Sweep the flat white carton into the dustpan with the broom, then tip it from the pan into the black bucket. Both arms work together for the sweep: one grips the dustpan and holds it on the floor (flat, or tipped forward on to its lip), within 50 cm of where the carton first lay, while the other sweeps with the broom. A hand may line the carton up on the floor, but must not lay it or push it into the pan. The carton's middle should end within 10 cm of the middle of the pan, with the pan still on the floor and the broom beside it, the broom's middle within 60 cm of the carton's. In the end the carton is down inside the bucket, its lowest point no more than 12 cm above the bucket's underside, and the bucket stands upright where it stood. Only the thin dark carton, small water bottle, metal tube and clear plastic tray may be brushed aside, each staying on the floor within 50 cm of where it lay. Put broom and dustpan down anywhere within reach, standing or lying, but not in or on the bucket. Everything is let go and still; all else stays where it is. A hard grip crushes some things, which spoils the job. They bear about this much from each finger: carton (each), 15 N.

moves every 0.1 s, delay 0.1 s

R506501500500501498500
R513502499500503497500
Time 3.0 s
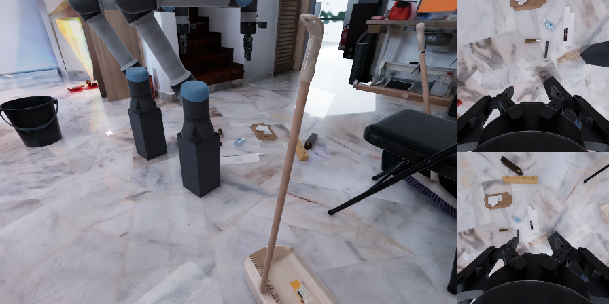C530 R523551558501600501504501400085 L431554645495600500508500400085

R530504498499506493500
R544507496499508490500
R566510492498512485494
R584513488497514482494
R598515484496516479492
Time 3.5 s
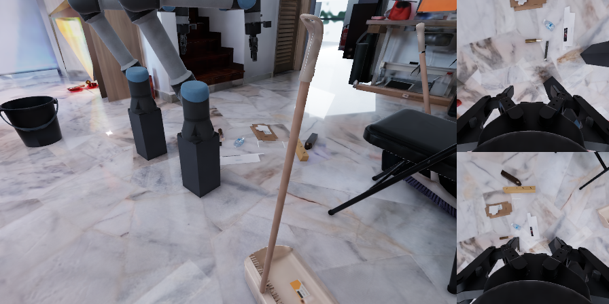C530 R533551558510599500498500400085 L431554645495600500508500400085

R608516480495516477490
R613516476495516476494
R615516473494515475500
R615516469493514475495
R615516467492513475500
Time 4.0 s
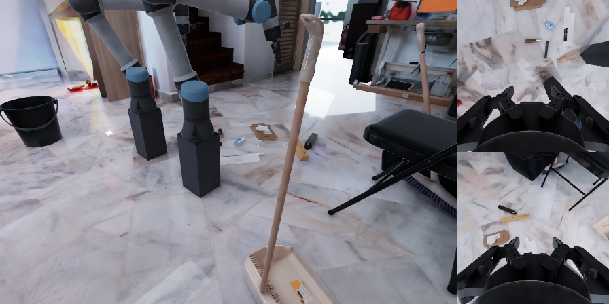C530 R566555552533594492482498402076 L431554645495600500508500400085

R615516465490513474493
R615515464489513473493
R615514464487514471492
R615514465485515470492
R615514466484514469493
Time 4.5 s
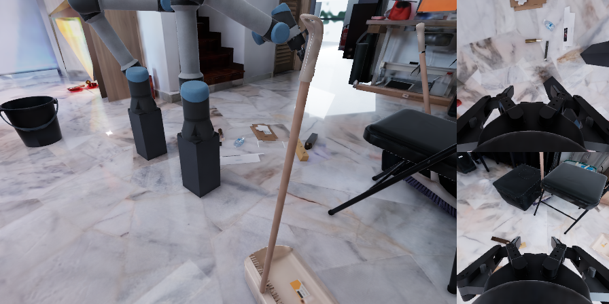C530 R605559542558577475467495406069 L431554645495600500508500400085

R615514467482514469495
R614513467482511469495
R614512466482509470500
R613510464483506472500
R612509462484503474500
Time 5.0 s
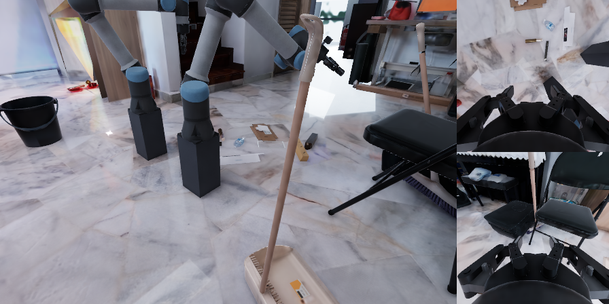C530 R640562532575549456454491412062 L431554645495600500508500400085

R611508459484501475500
R610506456485499476500
R604505454486498478500
R599504453486498479500
R584504457488498482500
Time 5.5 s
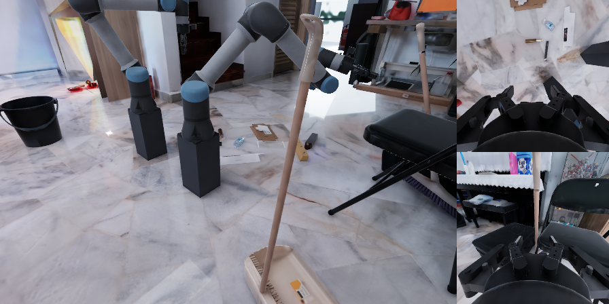C530 R671563522584523451452490413062 L431554645495600500508500400085

R571503462490498485500
R551503471493499489500
R535503479495499493500
R521504486497499496500
R511504491
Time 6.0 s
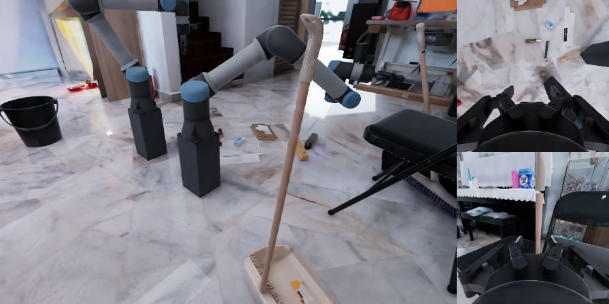C530 R691563512587505451452489413062 L431554645495600500508500400085

R506504495
R503504497
R501504497
R501504498
R500503498
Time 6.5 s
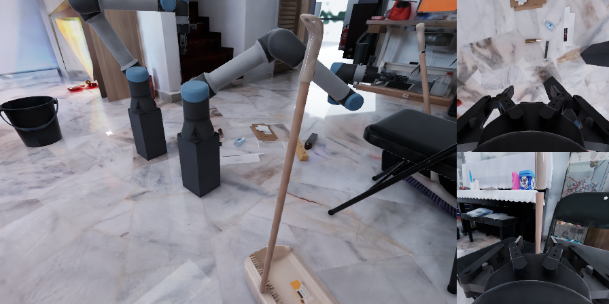C530 R693563511588504452452489413062 L431554645495600500508500400085

R500502498
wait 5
R502501499
R505501497
R512501493
R518501488
R526501483
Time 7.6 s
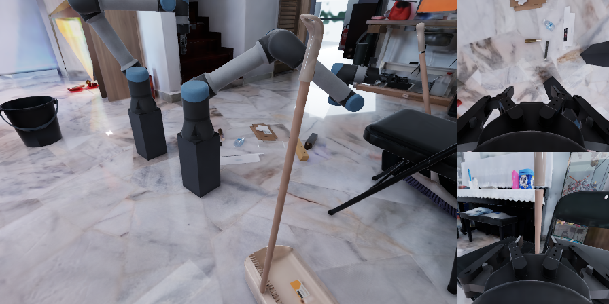C530 R694564509587504452452489413062 L431554645495600500508500400085

R532501478501499499500
R534501477
R533501478
R527500482501499499460
R522500486500499499460
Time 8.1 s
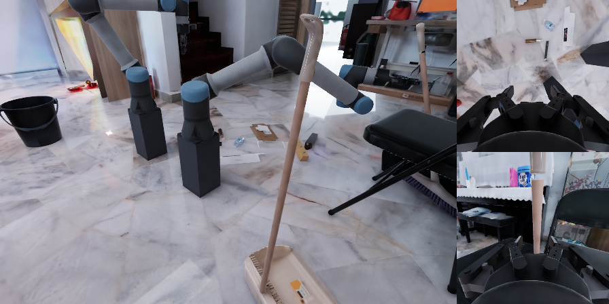C530 R704565503588504452453490412062 L431554645495600500508500400085

R514500490500500500460
R509499494
R505499497500500500460
R503499499500500500464
R501499499500500500478
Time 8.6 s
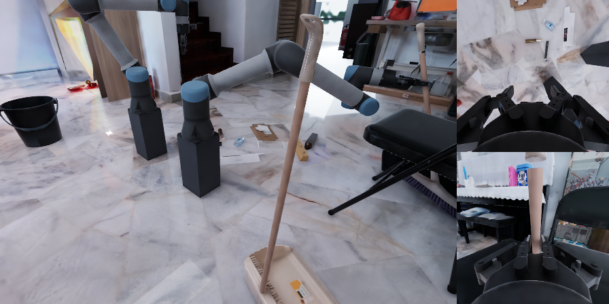C530 R707565501588504453453490412022 L431554645495600500508500400085

R501499500500500499478
R501499500500500499482
R500499500500500499482
R501497501500499500482
R502495501
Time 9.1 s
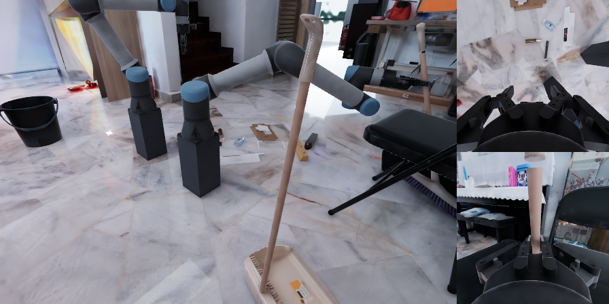C530 R707565501588504453453490412018 L431554645495600500508500400085

R507492504499497502490
R511488506498495504490
R517483511497491506490
R522479514496489507490
R527478519495486508490
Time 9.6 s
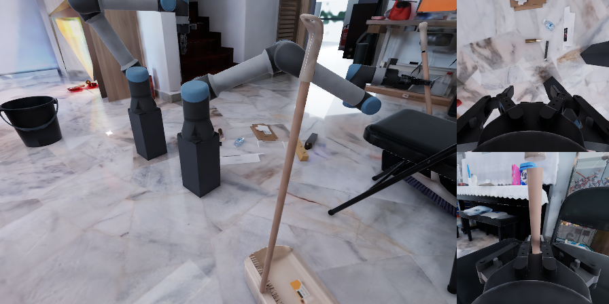C530 R710564502590506456457487411018 L431554645495600500508500400085

R530477522494484509490
R532479524494483510490
R533480526494482510490
R530483525494484509490
R528486523495485509490
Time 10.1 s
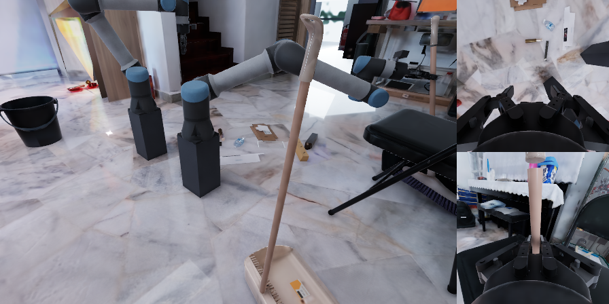C530 R720559509595514472476477406018 L431554645495600500508500400085

R522491519496488507490
R517493516497490506490
R511496511498493504490
R507497507498496502490
R503498503
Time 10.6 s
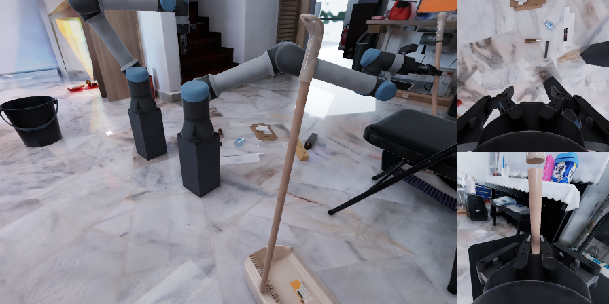C530 R726557514596520482487473405018 L431554645495600500508500400085

R502498502
hold
hold
hold
hold
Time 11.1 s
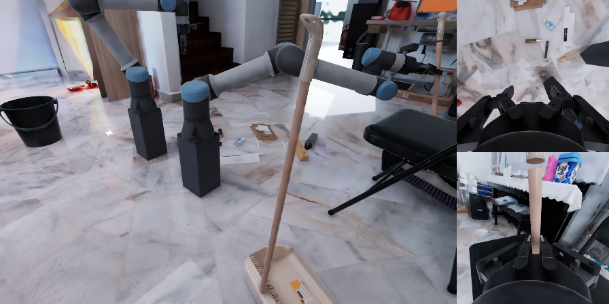C530 R726557514596520483489472405018 L431554645495600500508500400085

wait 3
R499498503
R500496505
R500492511
R500488517
R498482527
R497478535
R490475544
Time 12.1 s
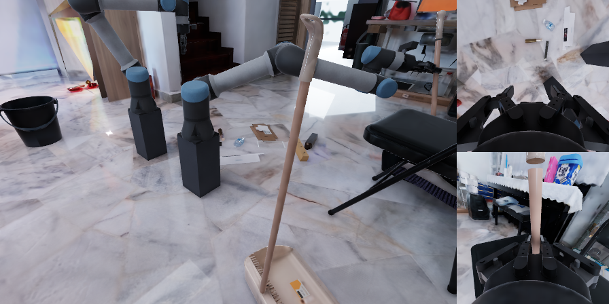C530 R727555518596520483489472405018 L431554645495600500508500400085

R484472551
R473471559
R464472564
R456474568
R451475571
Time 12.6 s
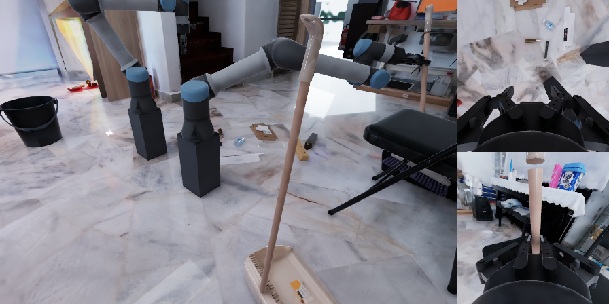C530 R721549533596520483489472405018 L431554645495600500508500400085

R448476572
R446477573
R445477573
R444477573
R444478573
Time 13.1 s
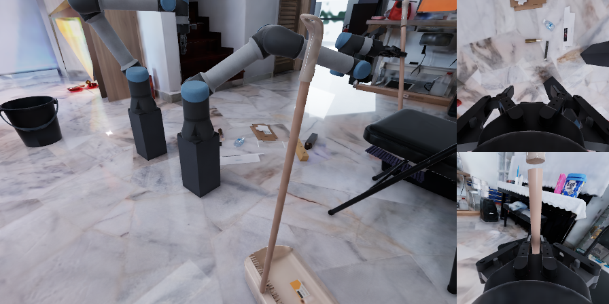C530 R705543556596520483489472405018 L431554645495600500508500400085

R443478573
R443477568501499500490
R443476562500499501490
R442475548500495503490
R441475536499492505490
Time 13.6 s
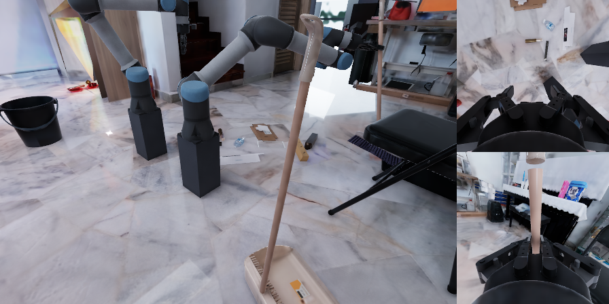C530 R689537576596521483490472405018 L431554645495600500508500400085

R440476519498484507490
R440478506497477509490
R441483496496469510490
R442487489495463510490
R443491482495458508490
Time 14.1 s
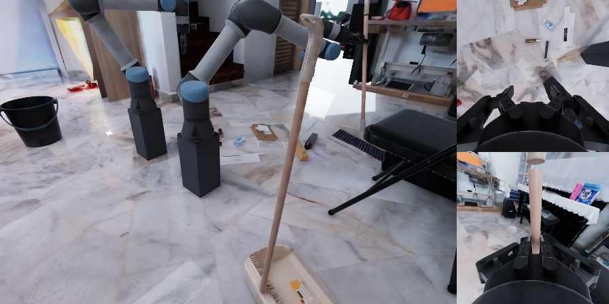C530 R674532580596529500509469405018 L431554645495600500508500400085

R443493477495455507490
R442495469496454505490
R440496463496454504490
R438498455496456503490
R436499449496457502490
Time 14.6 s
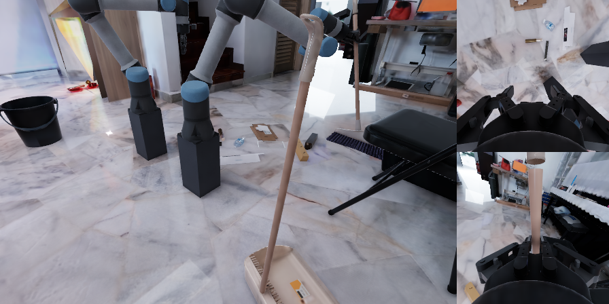C530 R658531573584537541553467422018 L431554645495600500508500400085

R434500442497460501490
R432501437498462500490
R432504433500466499490
R433506432501470498490
R435510433502474497490
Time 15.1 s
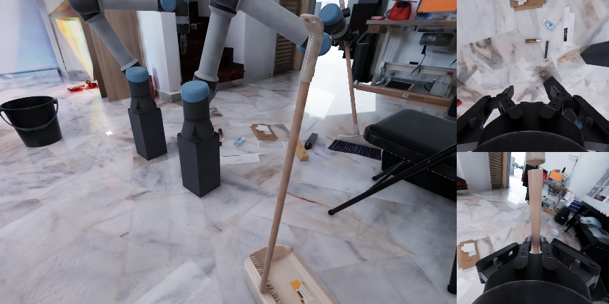C530 R639533556559541569581465452018 L431554645495600500508500400085

R437514434503478496490
R440521437505482495490
R442527440507485495490
R447534446508489495490
R450540450510492494490
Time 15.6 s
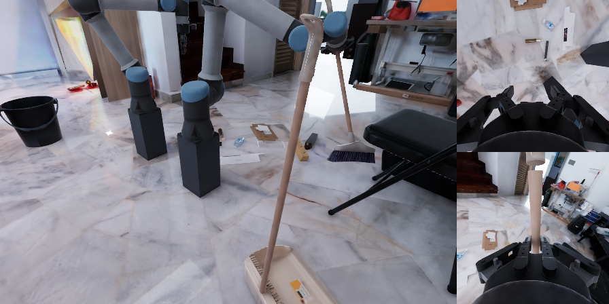C530 R621539536542538583589464471018 L431554645495600500508500400085

R457541458510495494490
R463540465510497495490
R472532475508499496490
R480525482506500497490
R487517489504501498490
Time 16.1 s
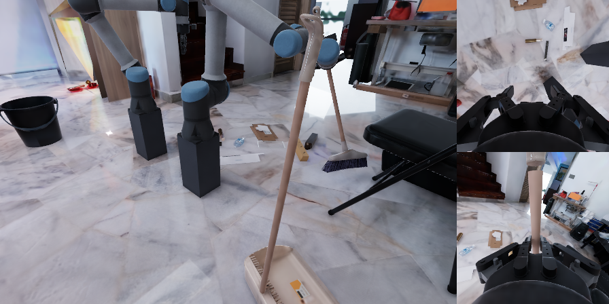C530 R608551524538528588589462473018 L431554645495600500508500400085

R492510494503501499490
R496506497
R498503498
R499502499
hold
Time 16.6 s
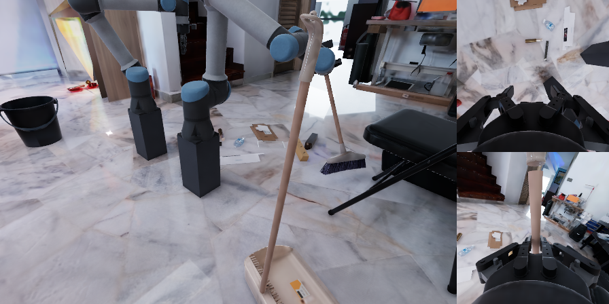C530 R606554522539525589588461472018 L431554645495600500508500400085

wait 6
R502501497500499500490
R504502494501498501490
R509504485502498502490
R514506477504497502490
R521507463507497504490
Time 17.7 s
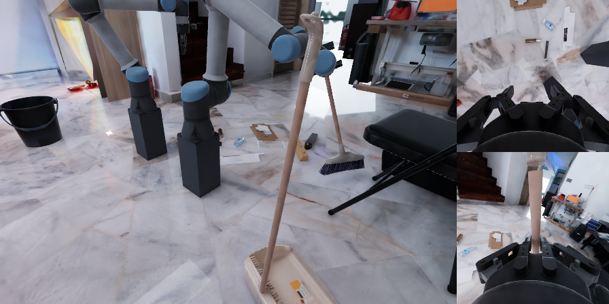C530 R607555520538524589588463472018 L431554645495600500508500400085

R526509453509497505490
R531509442511498506490
R533508435513499506490
R535507431514499506490
R536507428515499507490
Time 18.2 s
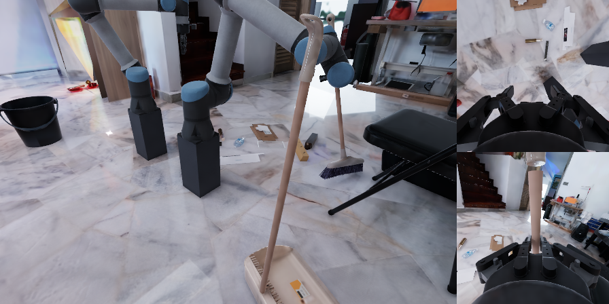C530 R616558504535516592591472470018 L431554645495600500508500400085

R536507427515500507490
R536508426516500507490
R535510426516500507490
R535512426516500507490
R534513429515500507490
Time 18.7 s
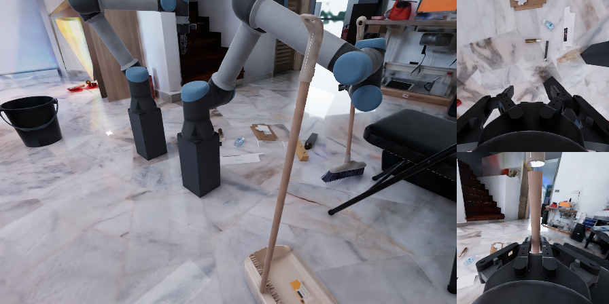C530 R627561482534503594593484467018 L431554645495600500508500400085

R533515432514500507490
R528514442512500506490
R524513450511499505490
R517511464508499504490
R512508474506499503490
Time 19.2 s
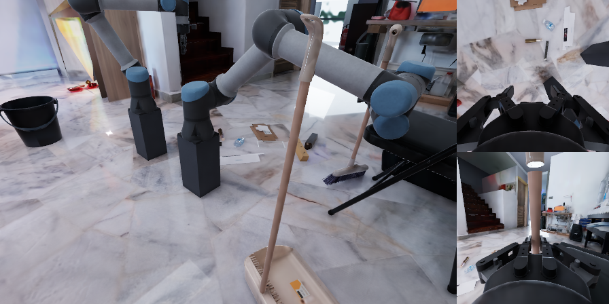C530 R636565464534493594594495465018 L431554645495600500508500400085

R507505484504500502490
R504503491
R502502496
hold
hold
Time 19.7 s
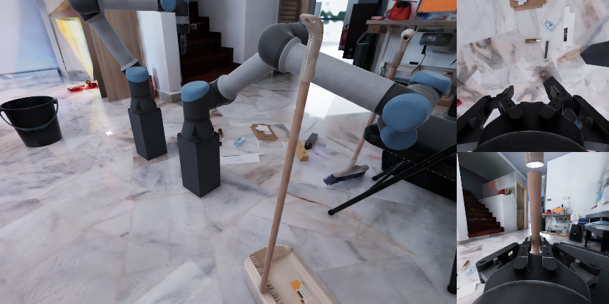C530 R638566460535490593594497465018 L431554645495600500508500400085

hold
hold
hold
hold
R499499500499499500540 L496500503500498500500
R499499500499499500540 L492500507500496500500
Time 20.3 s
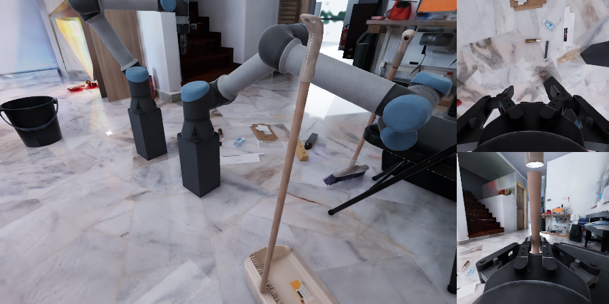C530 R638566460535490593594498465018 L431554645495600500508500400085

R499499500500500500540 L482500514500492500500
R499499499500500500540 L472500521500488500500
R499499498500500499537 L457500530500482500500
R499499496500500499521 L445500537500477500500
R496500490500500499506 L433500540500472500500
